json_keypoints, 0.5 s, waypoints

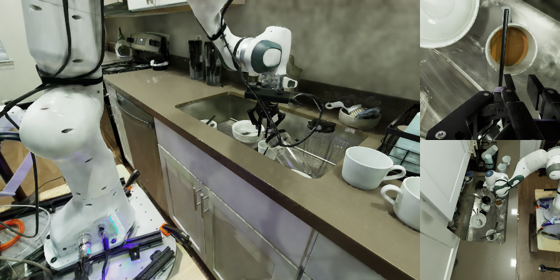R 549 -93 -11, -8 -4 -100, -43 90 0, 22. Camera -19 -494 348, 54 68 -50, 78 -63 -2
{"arm": {"points": [558.5, -88.6, 108.8, 557.9, -112.0, -10.7, 539.6, -74.1, -10.6]}}

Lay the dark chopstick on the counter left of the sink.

{"arm": {"points": [533.8, -107.5, 31.9, 534.1, -129.8, -88.0, 517.7, -90.5, -87.7]}}
